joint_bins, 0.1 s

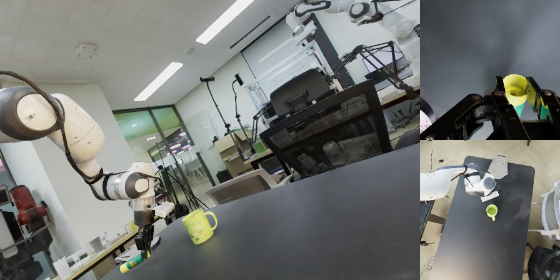R joints -7 52 33 -94 -3 132 -105, 577 305 22, -25 31 -92, -82 -57 3, 29. Camera 157 -518 242, 81 59 6, 54 -70 -47

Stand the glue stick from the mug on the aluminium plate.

127 130 128 129 128 128 127 0
